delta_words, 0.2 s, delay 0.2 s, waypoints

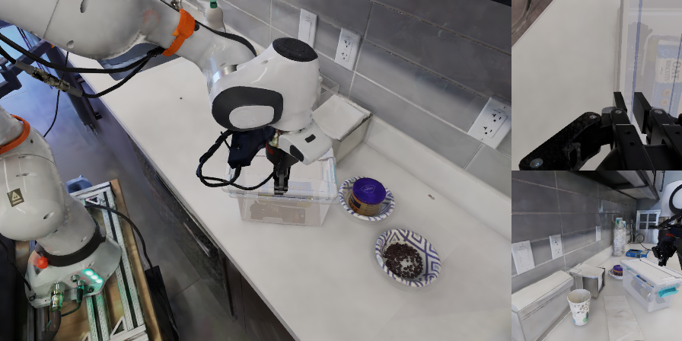R 54 585 458, -1 100 2, 8 -2 100, 16. Camera 758, 0 75 66, 100 0 0

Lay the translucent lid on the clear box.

R right 15 down 30 near 1 tipnear 1 close 15
